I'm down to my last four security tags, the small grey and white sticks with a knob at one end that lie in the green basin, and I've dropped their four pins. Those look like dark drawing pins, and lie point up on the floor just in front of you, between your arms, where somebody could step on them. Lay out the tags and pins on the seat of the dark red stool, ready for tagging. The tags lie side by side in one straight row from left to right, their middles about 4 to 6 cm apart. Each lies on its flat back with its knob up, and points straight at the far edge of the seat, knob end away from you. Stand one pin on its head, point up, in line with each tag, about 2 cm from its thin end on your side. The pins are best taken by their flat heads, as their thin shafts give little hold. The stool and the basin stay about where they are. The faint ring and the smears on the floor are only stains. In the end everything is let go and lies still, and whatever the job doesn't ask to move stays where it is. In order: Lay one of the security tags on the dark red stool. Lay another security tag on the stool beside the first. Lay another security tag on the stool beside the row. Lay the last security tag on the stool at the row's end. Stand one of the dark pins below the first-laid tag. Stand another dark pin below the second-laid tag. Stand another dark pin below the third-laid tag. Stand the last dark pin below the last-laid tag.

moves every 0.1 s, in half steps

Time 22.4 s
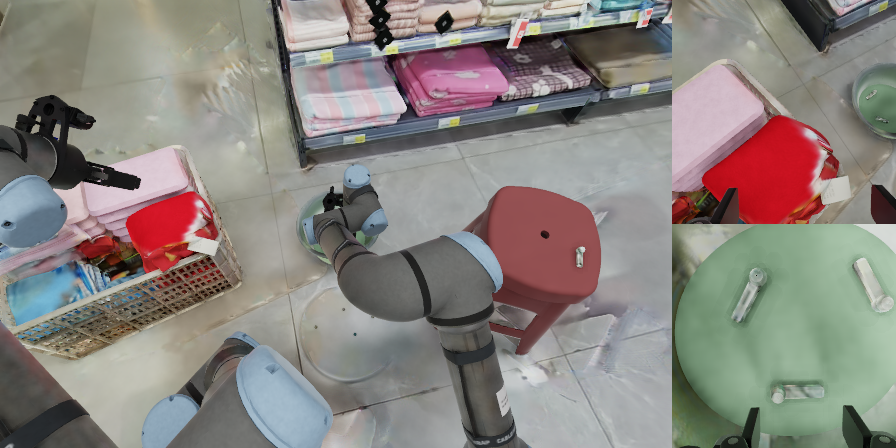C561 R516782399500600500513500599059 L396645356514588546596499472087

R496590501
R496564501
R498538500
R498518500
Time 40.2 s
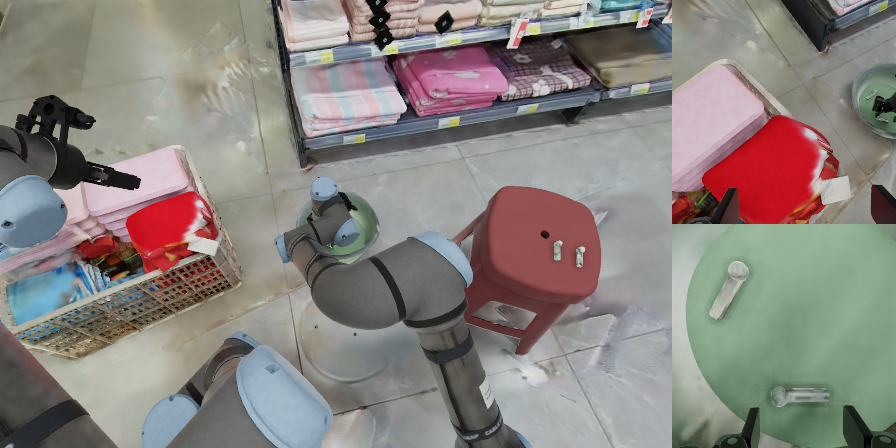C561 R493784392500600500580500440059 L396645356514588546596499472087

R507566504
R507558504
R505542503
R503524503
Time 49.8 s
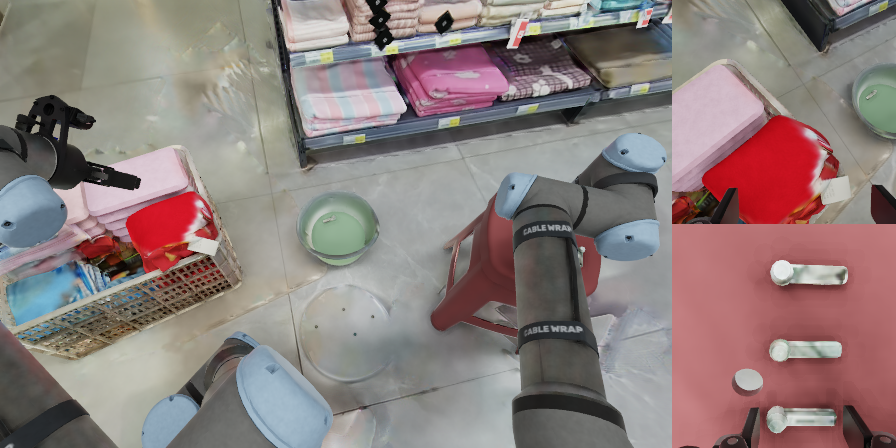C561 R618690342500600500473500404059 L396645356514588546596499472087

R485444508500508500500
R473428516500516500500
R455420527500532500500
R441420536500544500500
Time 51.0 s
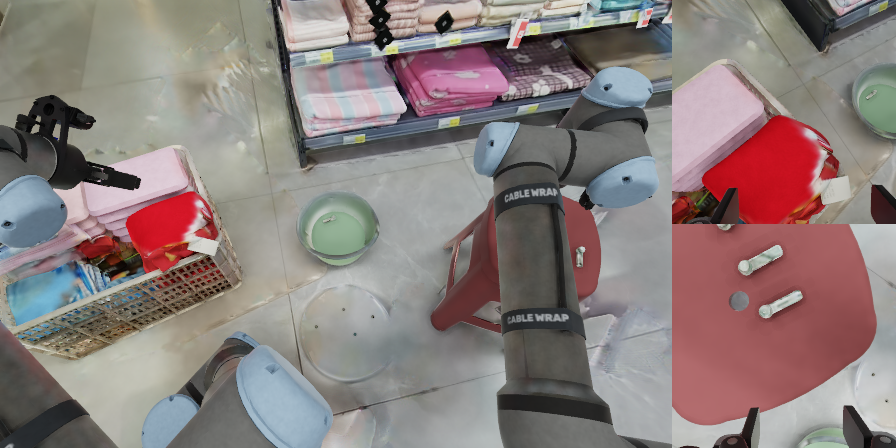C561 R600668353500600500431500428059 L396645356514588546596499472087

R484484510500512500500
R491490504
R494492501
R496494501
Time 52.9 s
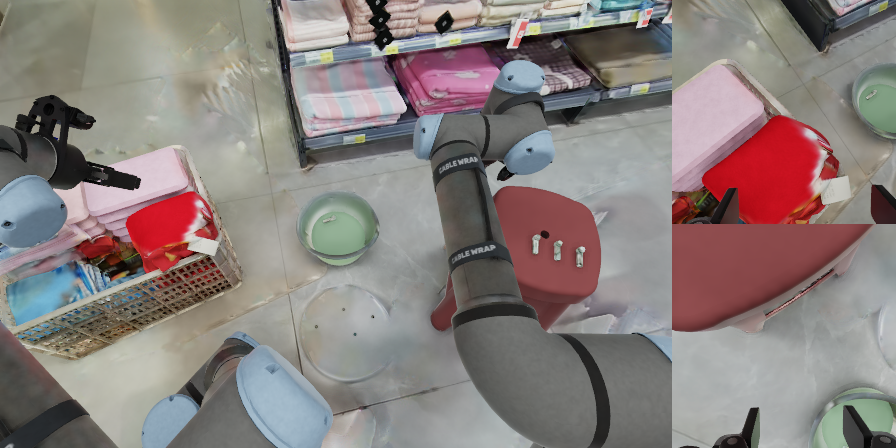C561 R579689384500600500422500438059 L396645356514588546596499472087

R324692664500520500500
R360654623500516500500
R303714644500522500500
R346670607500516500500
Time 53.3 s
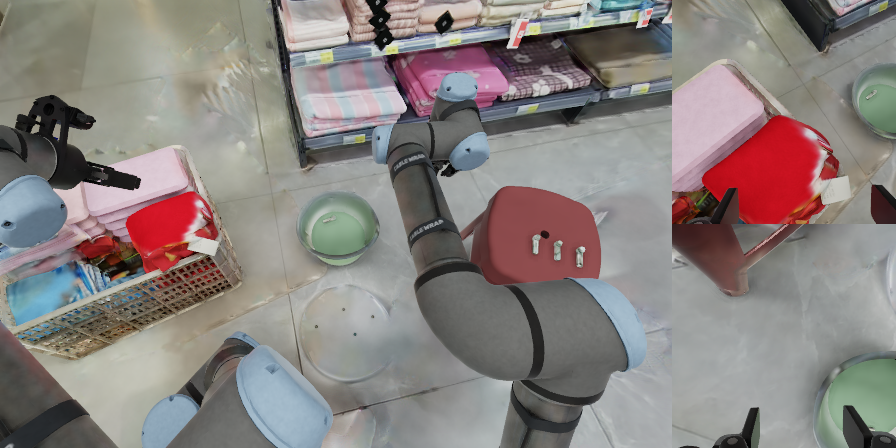C561 R560709401500600500417500444059 L396645356514588546596499472087

R291730618500522500500
R337682585500516500500
R290736586500520500500
R337684560500516498500
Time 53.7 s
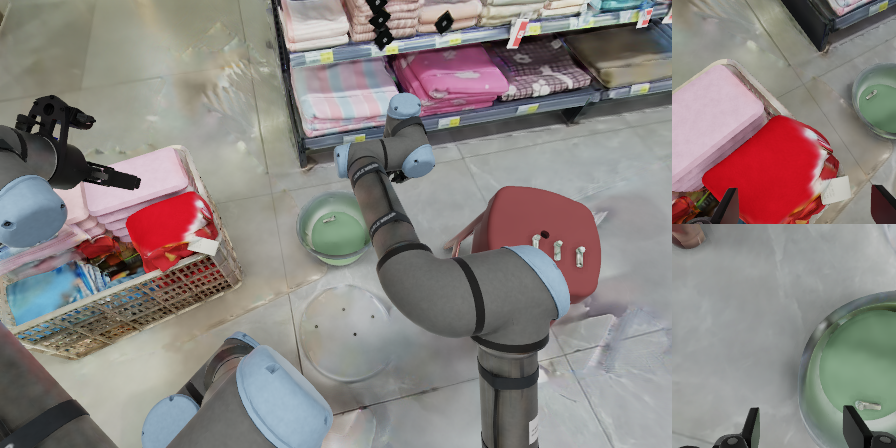C561 R538733413500600500413500450059 L396645356514588546596499472087

R299728555500520498500
R346676536498514500500
R320710527498518500500
R364660515500512500500
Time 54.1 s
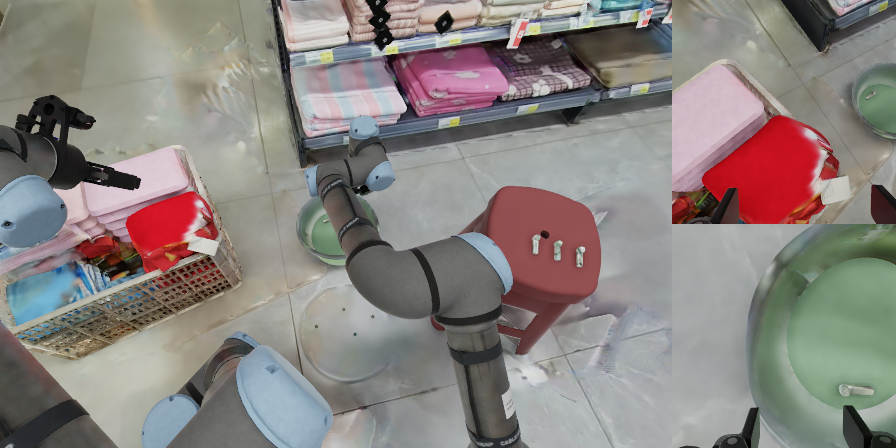C561 R517757418500600500410500456059 L396645356514588546596499472087

R349682506500514500500
R356676498500514500500
R377654493500512500500
R412612494500510500500
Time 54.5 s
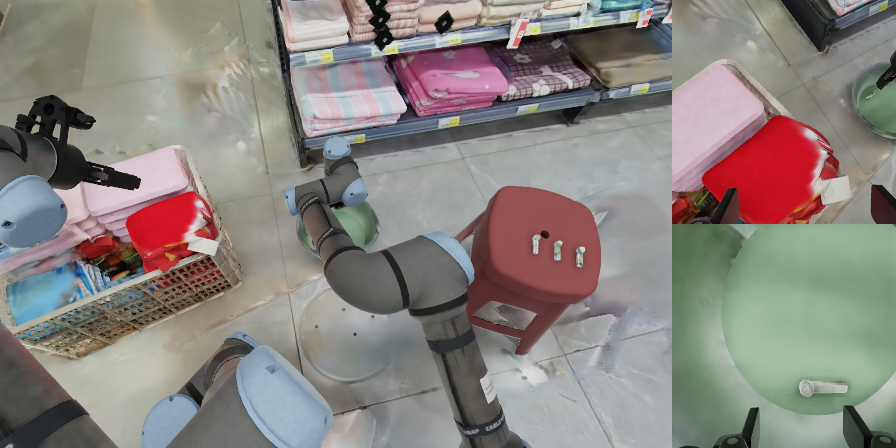C561 R500776419500600500408500461059 L396645356514588546596499472087

R447572494500506500500
R472540496
R487522497
R495512497
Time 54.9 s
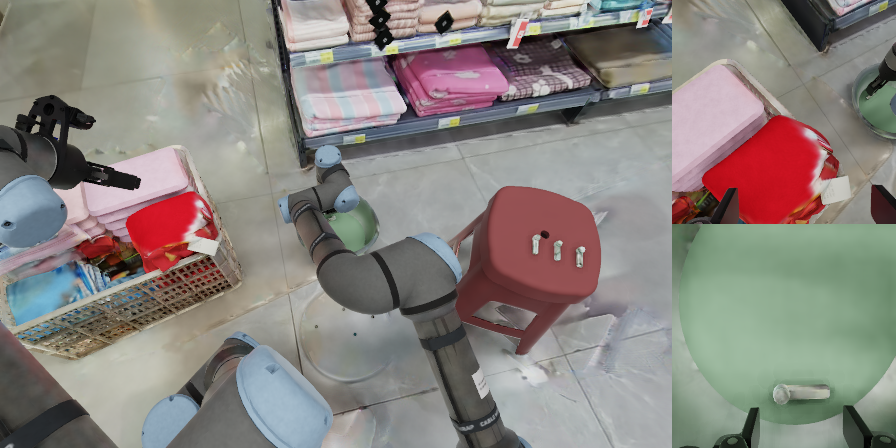C561 R495782418500600500407500463059 L396645356514588546596499472087

R498508499
R500506498
R501504498
R502502500
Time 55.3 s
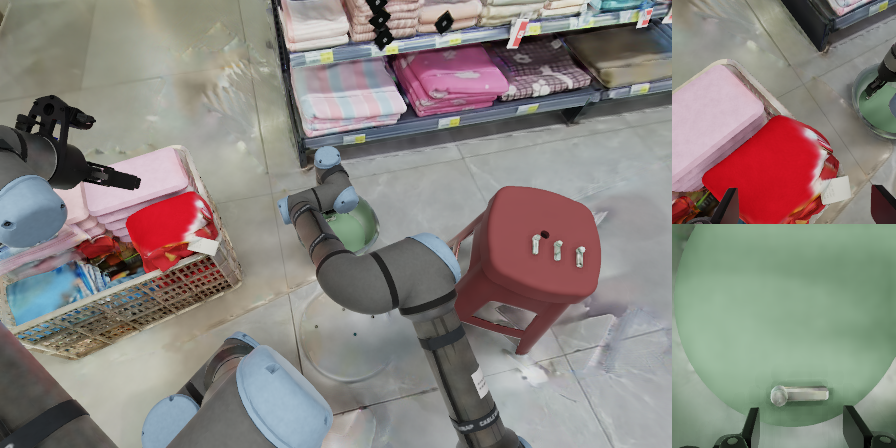C561 R495783418500600500407500463059 L396645356514588546596499472087

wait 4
R501518498
R501552494
R500570492500498500500
R499562494
R499544496
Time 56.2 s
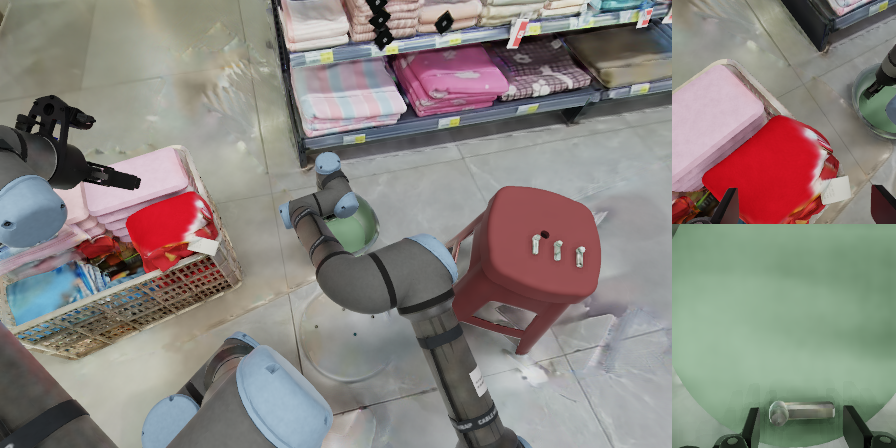C561 R495790417500600500407500463059 L396645356514588546596499472087

R498526499
R498512499
R498506500
hold
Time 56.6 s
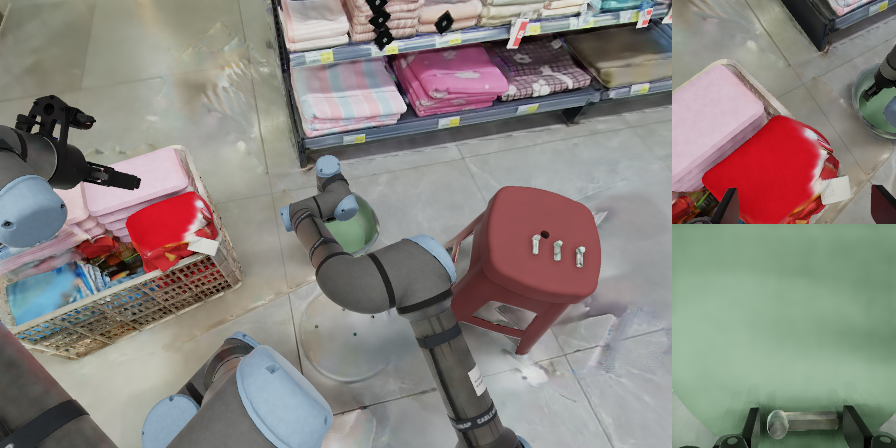C561 R495792417500600500407500462059 L396645356514588546596499472087

hold
hold
hold
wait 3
R500498500500500500460
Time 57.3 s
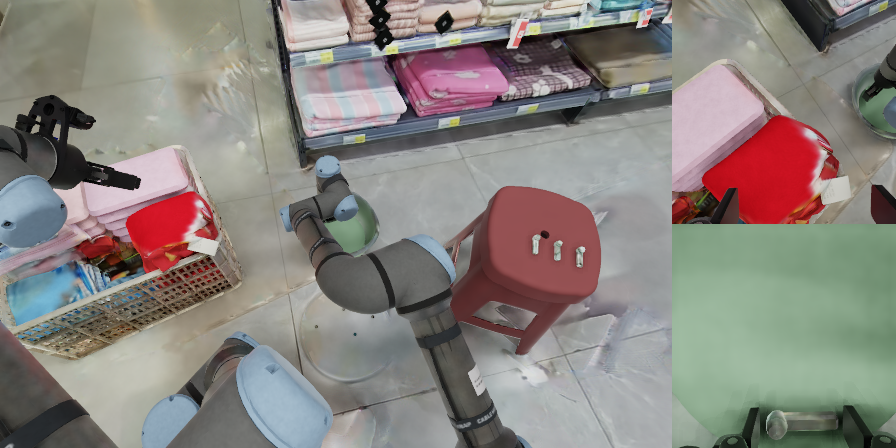C561 R495792417500600500407500462059 L396645356514588546596499472087

R500498500500498500460
R500498500500498500460
hold
R500498500500500500460
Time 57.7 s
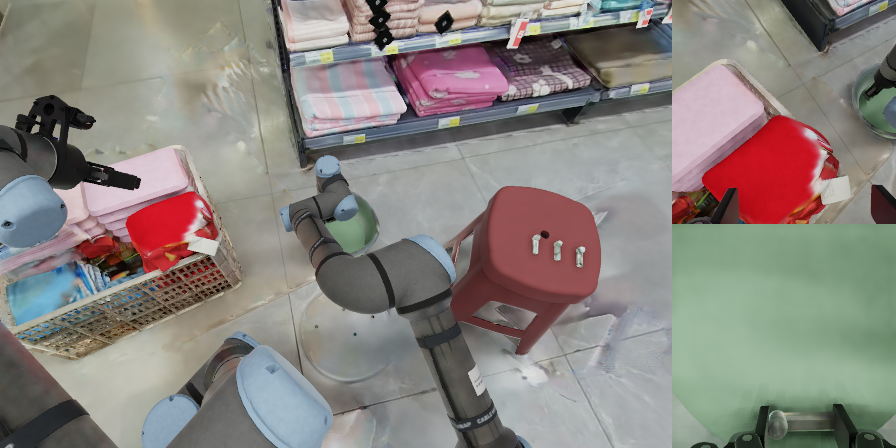C561 R495792417500600500408500462046 L396645356514588546596499472087

R500498500500500500460
R500498500500500500460
R500480500500500500460
R500460500
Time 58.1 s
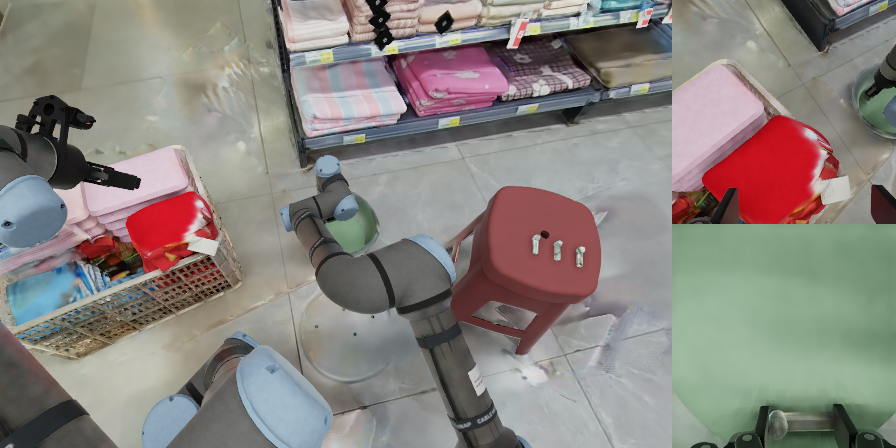C561 R495792417500600500408500462046 L396645356514588546596499472087

R503426493
R507398484
R516368470
R524348460
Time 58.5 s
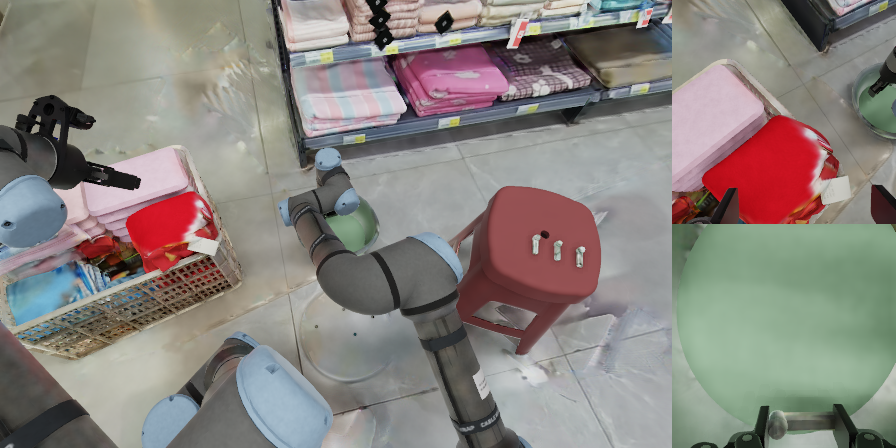C561 R496780416500600500408500462046 L396645356514588546596499472087

R545344445500496500490
R565344436500492500490
R558384448500492500490
R577394441500484500490
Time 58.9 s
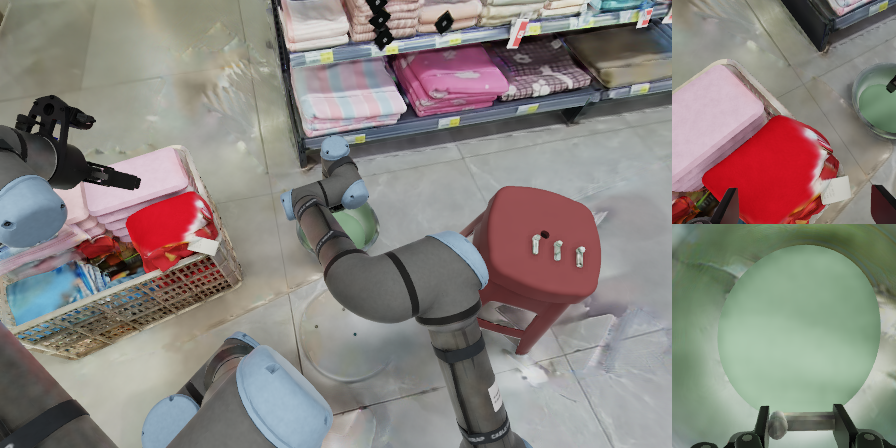C561 R502762409500600500409500459046 L396645356514588546596499472087

R590402436500478500490
R607398428500472500490
R620392423500470500490
R595416439500476500490
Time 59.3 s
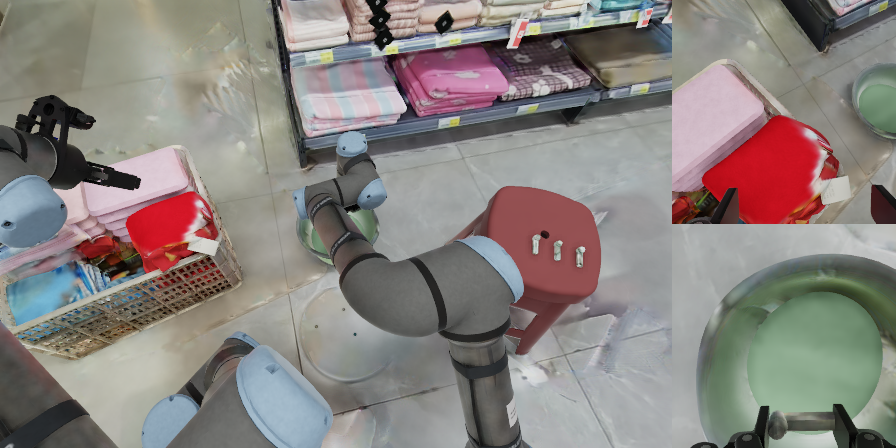C561 R513750401500600500413500450046 L396645356514588546596499472087

R598416436500474500490
R602412433500474500490
R612404427500470500490
R621396421500468500490
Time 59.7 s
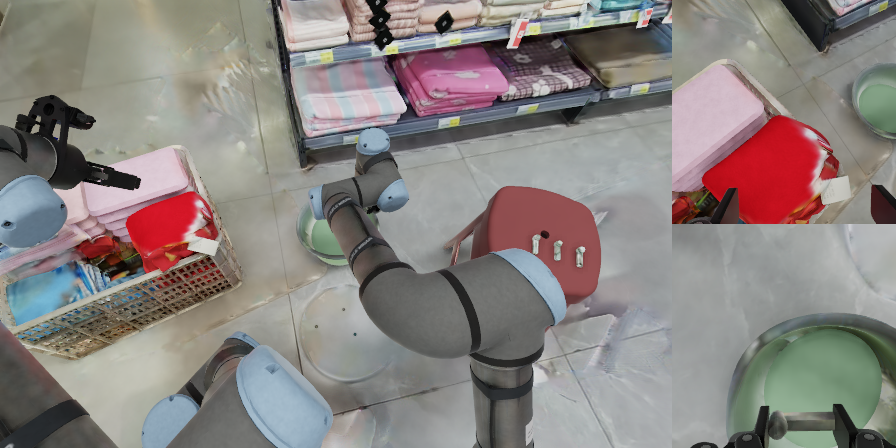C561 R525739394500600500420500440046 L396645356514588546596499472087

R596418437500474500490
R598416434498474500490
R602414433498474500490
R612404427498470500490
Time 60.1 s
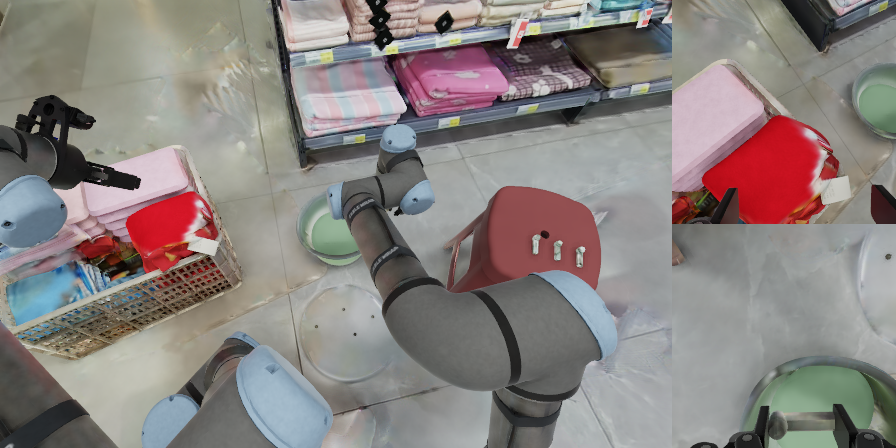C561 R537728386500600500427500432046 L396645356514588546596499472087

R621396421500468500490
R627390417500466500490
R598416434500474500490
R598414434500474500490
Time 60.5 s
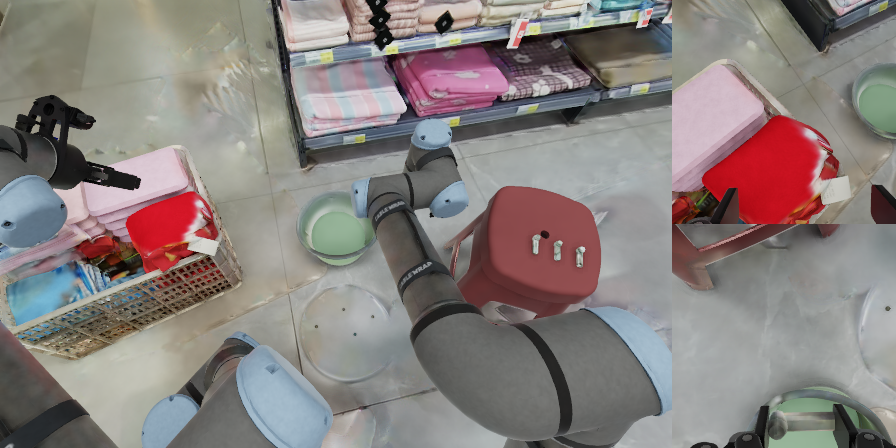C561 R551716377500600500437500423046 L396645356514588546596499472087

R602412433500472500490
R612404427500470500490
R621396421500468500490
R627390417500466500490
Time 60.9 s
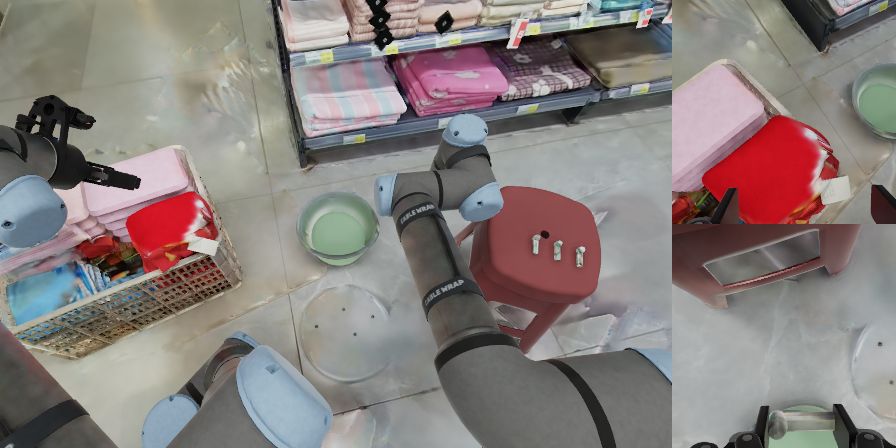C561 R564704369500600500447500415046 L396645356514588546596499472087

R598416434500474500490
R598416434500474500490
R602412433500472500490
R609406428500472500490
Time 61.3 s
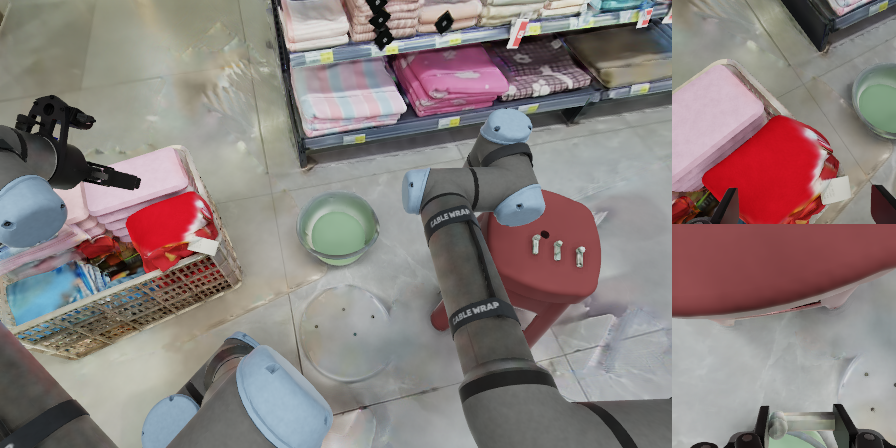C561 R577694360500600500457500410046 L396645356514588546596499472087

R616398426500470500490
R610404434500474500490
R600412444500480500490
R571438461500486500490
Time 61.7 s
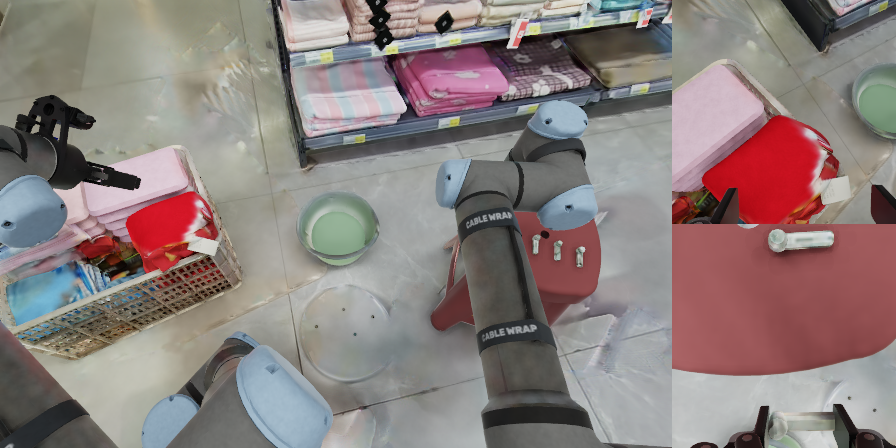C561 R590682352500600500467500405046 L396645356514588546596499472087

R548460475500492500490
R526478488
R513488495
R508494498
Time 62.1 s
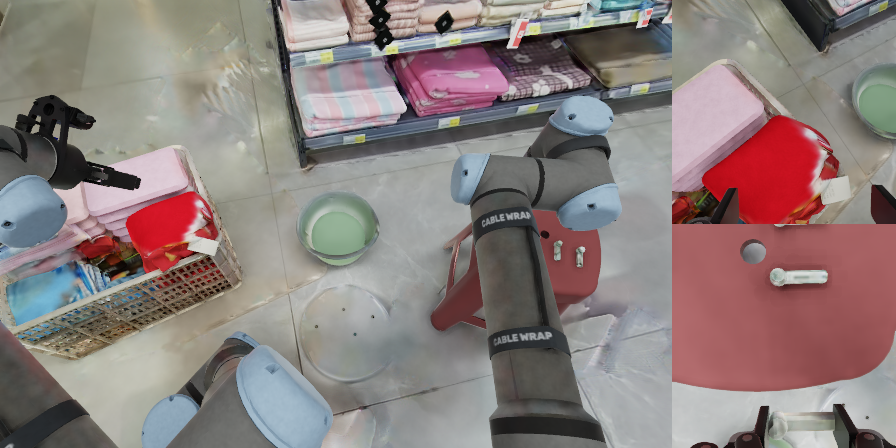C561 R594678350500600500470500405046 L396645356514588546596499472087

R504498499
hold
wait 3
R523520493
R568556476
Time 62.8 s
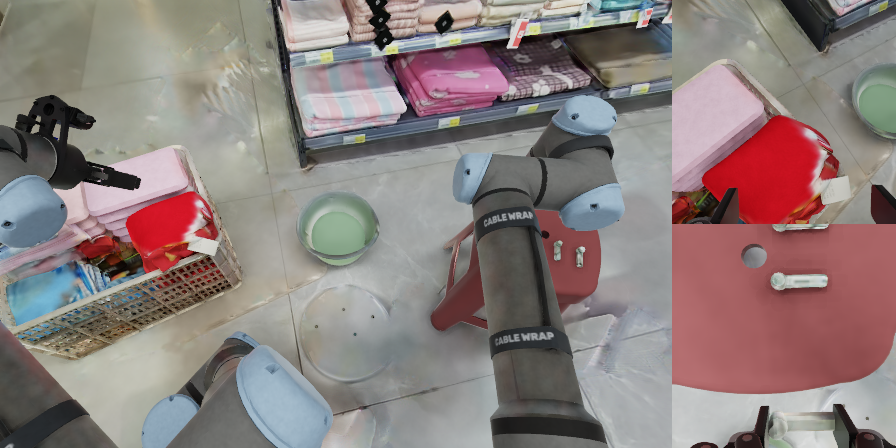C561 R595678350500600500470500405046 L396645356514588546596499472087

R591576467
R579570469
R556552477
R532532486
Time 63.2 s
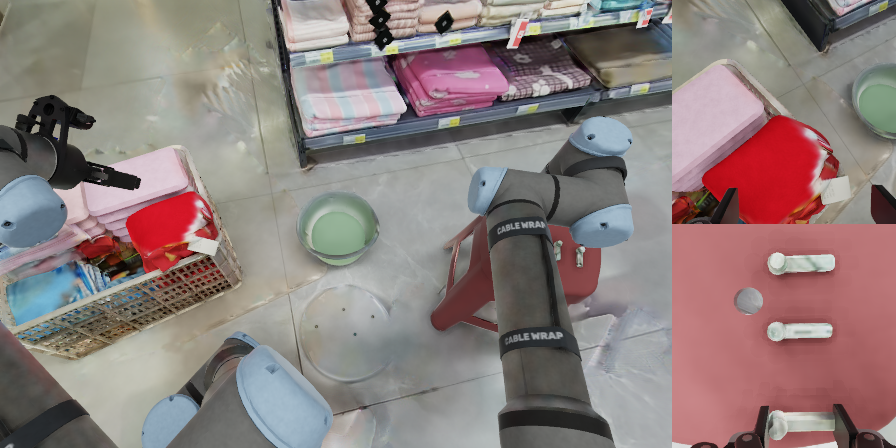C561 R604686346500600501470501405046 L396645356514588546596499472087

R515518492
R507512496
R502508500
R500506500
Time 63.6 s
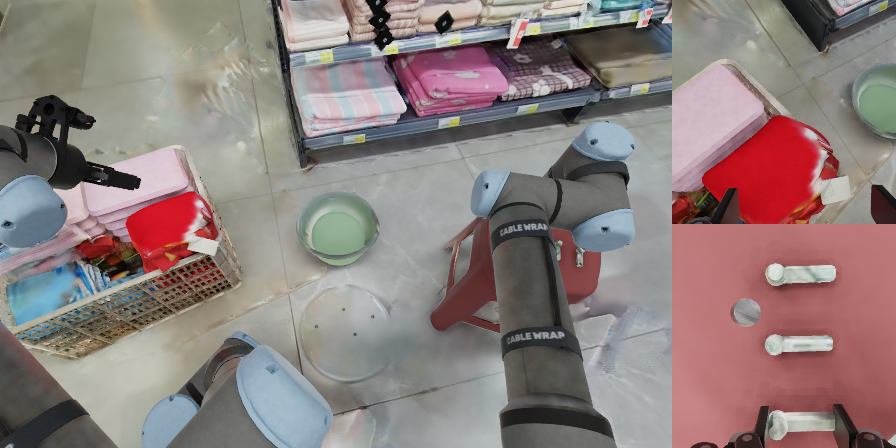C561 R606687346500600500470500405046 L396645356514588546596499472087

hold
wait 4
R502504500
R502508501
R504514501
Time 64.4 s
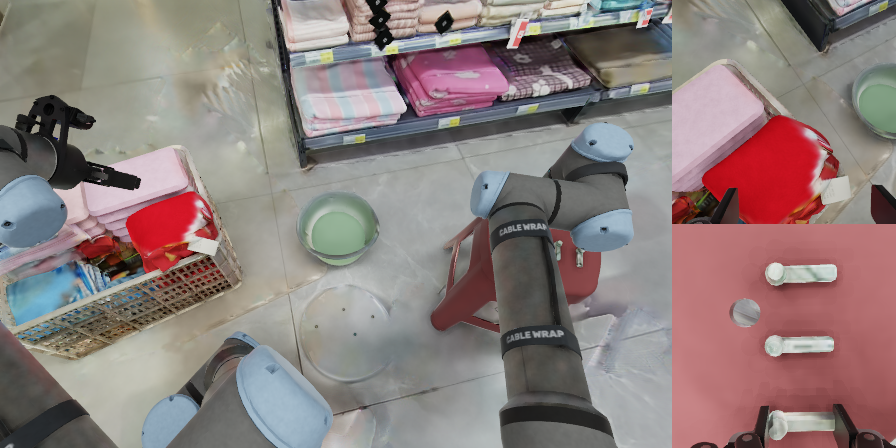C561 R606688346500600500470500405046 L396645356514588546596499472087

R504518501
R504514499
R502510500
R502506500500498500514
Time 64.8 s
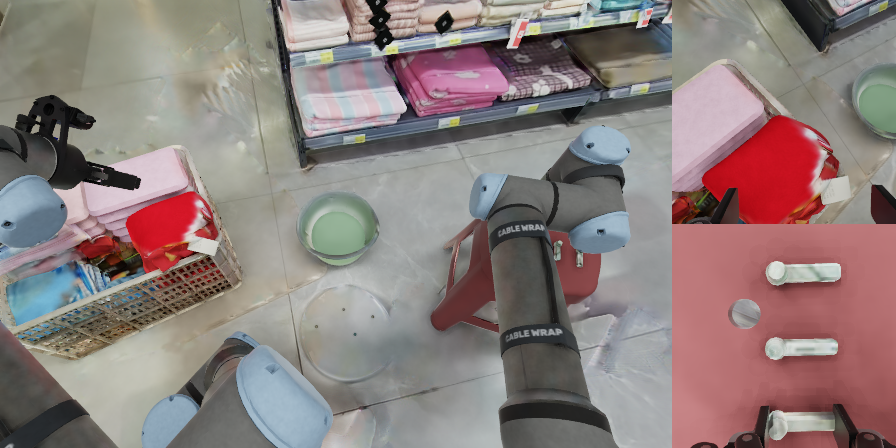C561 R606690346500600500470500405046 L396645356514588546596499472087

R502502500500498500513
R502500500500500500513
R502500500500500500513
R502484500500500500513
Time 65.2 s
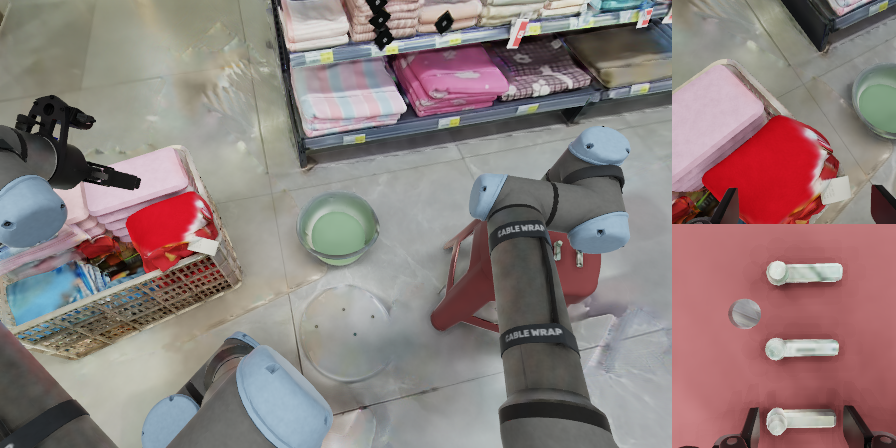C561 R606690346500600500471500404060 L396645356514588546596499472087

R502468500
R490450502500508500492
R479436507500516500492
R464432512500530500478
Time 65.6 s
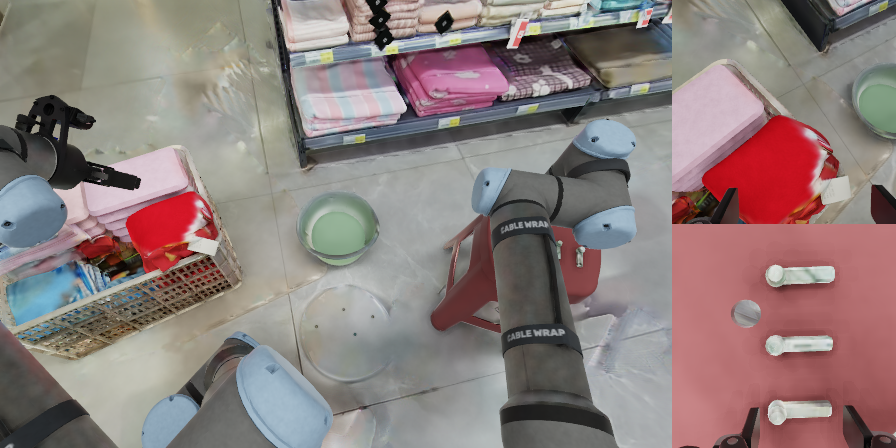C561 R605686346500600500468500405057 L396645356514588546596499472087

R450432516500542500478
R444438517500548500471
R440442518500552500474
R446450517502548500476
